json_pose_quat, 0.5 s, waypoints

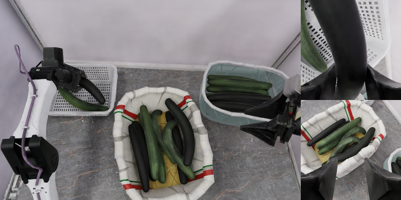R 280 -226 415, 42 85 -32, 89 -45 -2, 45. L 569 306 156, 54 1 -84, 79 -36 50, 42. Camera 70 20 888, 49 -1 -87, 0 -100 1
{"right": {"position": [0.280, -0.226, 0.415], "rotation": [0.315, -0.694, -0.421, -0.491], "gripper": 0.045}, "left": {"position": [0.569, 0.306, 0.156], "rotation": [0.155, 0.790, 0.544, 0.238], "gripper": 0.042}}

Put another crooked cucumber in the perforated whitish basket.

{"left": {"position": [0.615, 0.334, 0.102], "rotation": [0.145, 0.736, 0.599, 0.281], "gripper": 0.023}}
